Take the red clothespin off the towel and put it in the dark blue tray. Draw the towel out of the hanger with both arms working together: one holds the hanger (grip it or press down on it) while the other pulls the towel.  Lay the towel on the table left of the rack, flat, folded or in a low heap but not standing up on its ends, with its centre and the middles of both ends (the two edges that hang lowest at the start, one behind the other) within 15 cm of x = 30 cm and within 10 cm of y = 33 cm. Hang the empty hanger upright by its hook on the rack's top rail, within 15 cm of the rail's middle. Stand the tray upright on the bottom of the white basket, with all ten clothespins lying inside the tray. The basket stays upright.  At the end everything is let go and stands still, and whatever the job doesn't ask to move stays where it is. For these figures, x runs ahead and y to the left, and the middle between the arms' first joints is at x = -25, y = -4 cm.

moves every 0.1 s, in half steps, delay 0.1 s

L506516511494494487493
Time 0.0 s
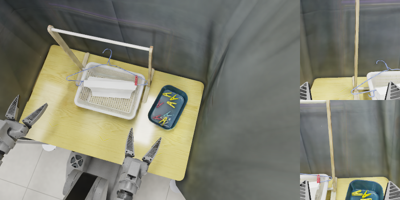C577 R497727268528533590595501470119e430681119 L368731305524535590596503473119e325678149

L512530520485486476493
L513538528482484471489
L514532530484484468493e527566528
L512532530484482470490e522560531
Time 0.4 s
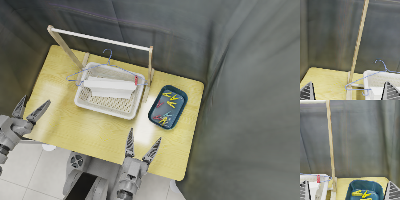C577 R497727268528533590595501470119e430681119 L371737308523540589597484482107e330687152

L511534526485484472494
L513532526484484470490
L509534527484482470493
L511532528484482470490e525550538
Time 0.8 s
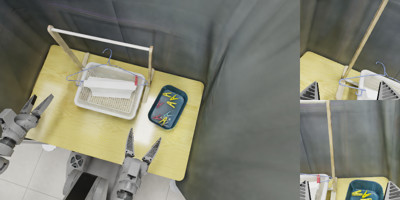C577 R497727268528533590595501470119e430681119 L374744312522545586593463496093e337698157

Re500500500 L505520517491490481494e487528529
L507520517491492483500
Re500500500 L504514511492494489494e495518519
L507518515489490484494e503524526
